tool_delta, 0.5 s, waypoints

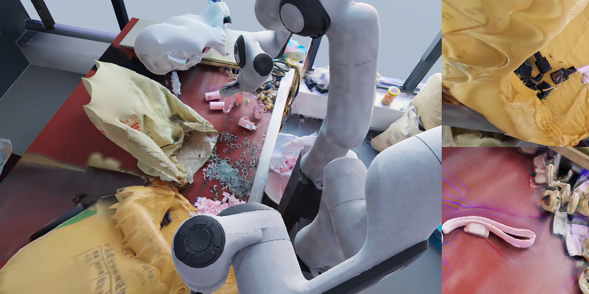R 80 926 881, -20 88 44, 91 -1 42, 11. L -27 690 118, 0 100 1, 19 -1 98, 78. Camera 1002, 0 84 54, 100 0 0

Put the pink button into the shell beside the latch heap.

R499500497501500501494 L500499500500500501500
